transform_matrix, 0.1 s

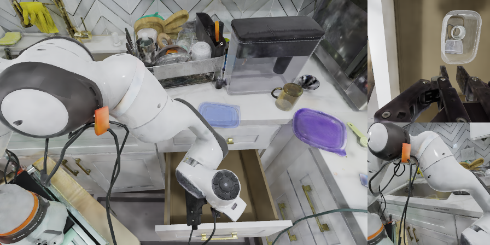R 410 -405 -221, 16 8 -98, 76 62 18, 18. Camera 163 -448 569, 49 36 -79, 59 -81 0
matrix: -0.627 0.762 0.163 0.410 0.778 0.623 0.083 -0.405 -0.038 0.178 -0.983 -0.221; gripper: 0.018

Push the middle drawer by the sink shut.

matrix: -0.621 0.772 0.137 0.367 0.784 0.612 0.109 -0.425 0.000 0.175 -0.985 -0.205; gripper: 0.006
